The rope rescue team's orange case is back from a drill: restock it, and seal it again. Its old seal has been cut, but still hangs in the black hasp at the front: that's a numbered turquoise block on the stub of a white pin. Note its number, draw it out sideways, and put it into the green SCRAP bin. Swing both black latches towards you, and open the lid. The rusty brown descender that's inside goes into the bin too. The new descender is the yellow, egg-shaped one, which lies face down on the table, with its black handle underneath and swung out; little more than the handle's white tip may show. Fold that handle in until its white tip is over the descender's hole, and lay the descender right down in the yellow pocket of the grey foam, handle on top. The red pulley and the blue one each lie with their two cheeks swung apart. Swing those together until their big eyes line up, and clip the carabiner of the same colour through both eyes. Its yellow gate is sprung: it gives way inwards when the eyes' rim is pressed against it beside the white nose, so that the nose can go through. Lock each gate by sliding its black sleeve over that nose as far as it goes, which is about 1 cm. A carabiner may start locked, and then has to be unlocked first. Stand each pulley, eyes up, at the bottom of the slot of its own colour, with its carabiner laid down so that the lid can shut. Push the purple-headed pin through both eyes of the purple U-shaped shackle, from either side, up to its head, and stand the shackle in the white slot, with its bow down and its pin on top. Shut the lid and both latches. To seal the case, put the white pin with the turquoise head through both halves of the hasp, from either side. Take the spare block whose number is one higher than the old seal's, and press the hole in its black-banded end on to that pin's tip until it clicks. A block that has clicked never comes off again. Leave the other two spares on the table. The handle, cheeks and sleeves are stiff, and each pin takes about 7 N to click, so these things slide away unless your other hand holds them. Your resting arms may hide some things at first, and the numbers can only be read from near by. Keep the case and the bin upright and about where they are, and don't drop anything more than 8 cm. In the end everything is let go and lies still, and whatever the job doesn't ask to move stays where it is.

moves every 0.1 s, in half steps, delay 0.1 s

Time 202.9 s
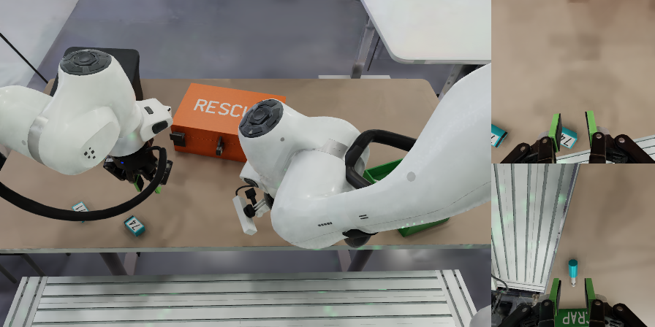C549 R534666353536593512469500595029e587538282 L447662370504599514600497491030e397538270

L489508475506464508506
L491506474508464508500
L489506473508464508500
L489506473508464508500
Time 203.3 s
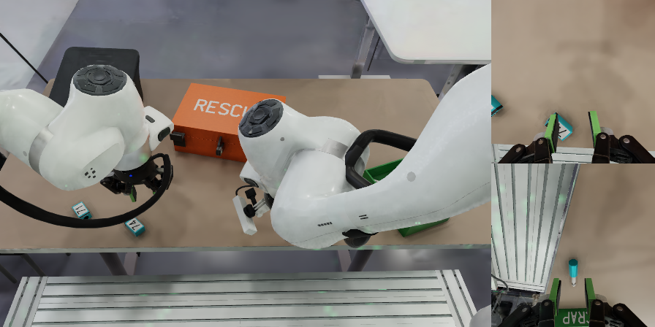C549 R534666353536593511469500595029e588538282 L445663365493598518598503522037e400539264

L489506475508466506500
L489506475510466507500
L489506475512464507500
L489506475512464507500
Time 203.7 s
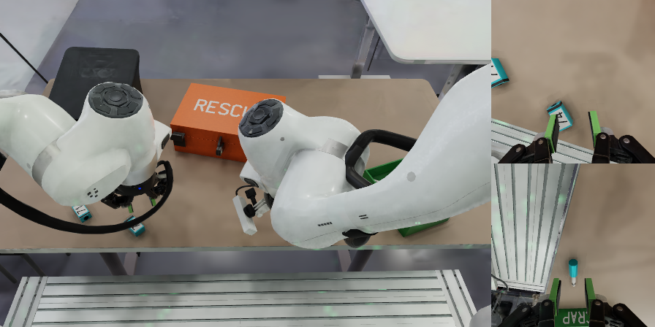C549 R534666353536593511469500595029e587538282 L443664360484597521588504547037e402540259

L491504485508480504500
L493504486506484504500
L491504485508480502500
L493506482508480504500
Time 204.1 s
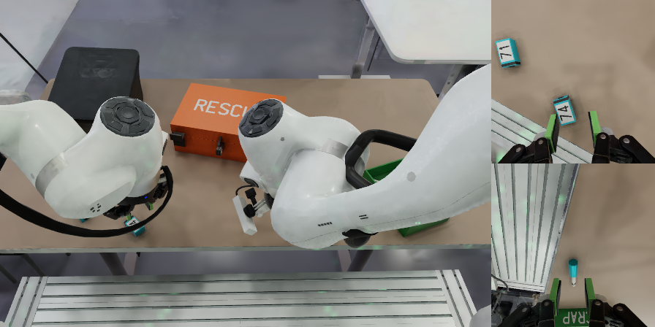C549 R534666353536593511469500595029e587538282 L442665357479595523580503559037e404541255

L493504484510480503500
L493504488508480502500
L493504486508480502500
L493504488506484502500
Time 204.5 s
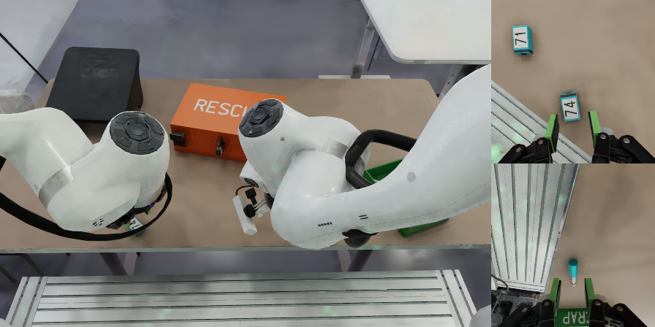C549 R534666353536593511469500595029e587538282 L441666354473593525569500572037e406543251

L496502492504494502500
L496502498
hold
hold
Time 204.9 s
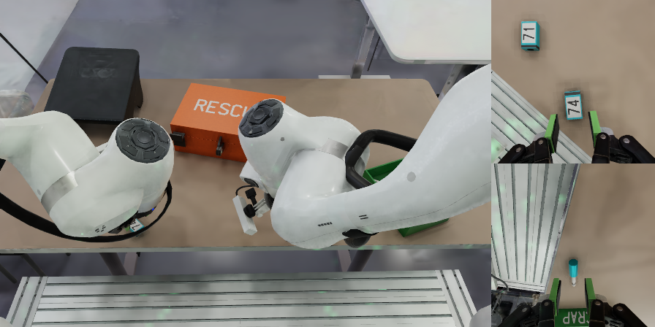C549 R534666353536593511469500595029e587538282 L441666353472592526567500574037e407543250

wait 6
R506516502 L496516504
R510528505 L492528508
R510534507502498500500 L489534509
R506528506 L494526508
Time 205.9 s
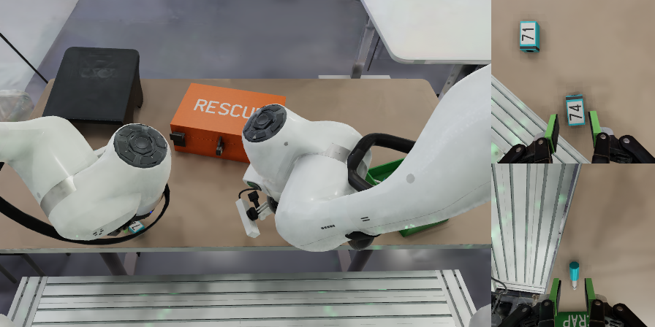C549 R536670353536593512469500595029e587538283 L439671354472593526567500574037e409543253

R506520502 L496518506
R504516502 L498516504
R502516504 L498516506
R502516504 L498516506
